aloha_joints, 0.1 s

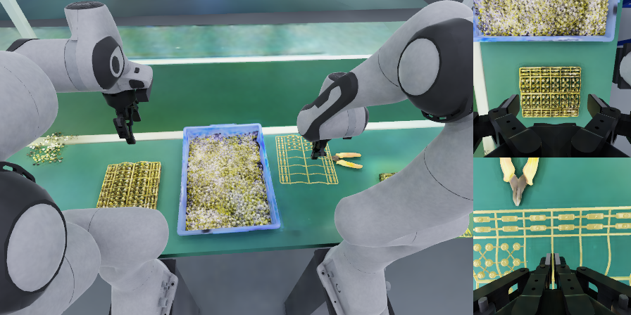R joints 0 -5 4 -161 1 156 53, 376 -276 99, 0 0 -100, -100 9 0, 3. L joints -1 -40 1 -153 1 112 44, 328 300 311, -2 0 -100, -100 -1 2, 85. Camera -236 50 858, 63 -4 -77, -7 -100 0
[-0.015, -0.696, 0.019, -2.672, 0.015, 1.954, 0.768, 1.00, 0.002, -0.090, 0.066, -2.804, 0.010, 2.717, 0.930, 0.04]

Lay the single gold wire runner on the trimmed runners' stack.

[-0.015, -0.696, 0.019, -2.672, 0.015, 1.954, 0.768, 1.00, -0.013, -0.104, 0.055, -2.821, 0.010, 2.718, 0.903, 0.00]
